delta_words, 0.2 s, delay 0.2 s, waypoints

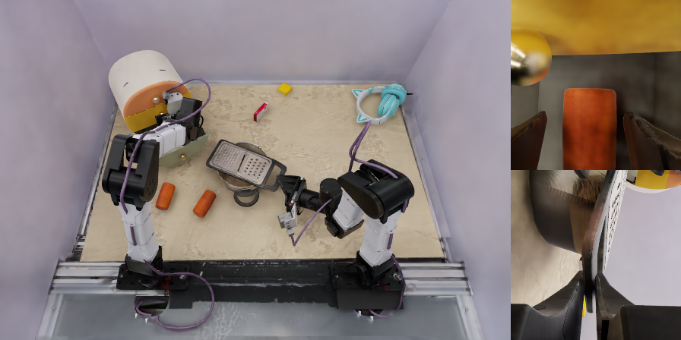R 79 895 446, -89 22 40, -20 -98 9, 9. L -279 910 626, -53 62 58, 83 23 50, 66. Camera 974, 0 88 47, 100 0 0

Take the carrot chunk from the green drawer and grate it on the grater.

R right 0 tipnear 1 close 9 L right 0 tipaway 0 close 41
